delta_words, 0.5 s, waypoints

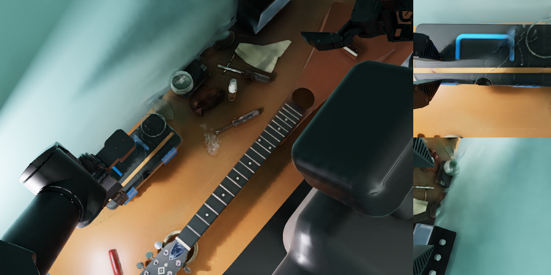R 217 840 479, -77 57 30, 38 2 93, 108. L -218 994 106, 0 100 1, 74 0 -68, 28. Camera 1117, 0 97 23, 100 0 0

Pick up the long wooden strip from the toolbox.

L right 1 down 15 tipaway 0 close 1
